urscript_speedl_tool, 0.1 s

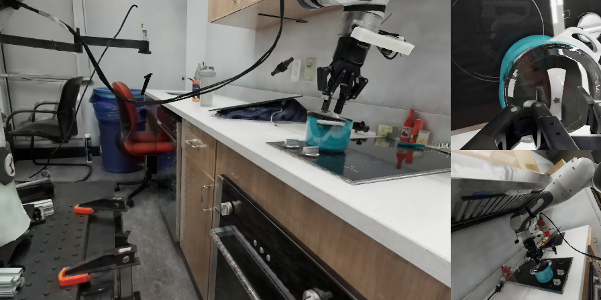R 278 61 686, -16 99 0, -96 -15 -23, 36. Camera 170, 2 27 96, 100 -6 0

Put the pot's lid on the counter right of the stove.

speedl(in_tool([0.000, 0.000, 0.000, -0.04, 0.00, 0.00]), a=5)
rq_move(203)
